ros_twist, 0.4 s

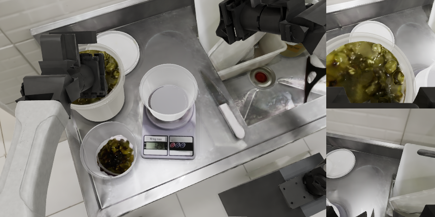R 439 -222 220, 78 21 -59, 25 -97 0, 46. L 432 141 163, 53 -34 -77, -42 -90 11, 36. Camera 84 99 764, 35 -14 -92, -38 -93 0

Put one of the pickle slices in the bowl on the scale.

right_twist: {linear: {x: 0.000, y: 0.000, z: 0.000}, angular: {x: 0.00, y: 0.00, z: 0.00}}
right_gripper: {position: 0.045}
left_twist: {linear: {x: 0.002, y: 0.004, z: -0.001}, angular: {x: 0.00, y: 0.00, z: 0.00}}
left_gripper: {position: 0.036}
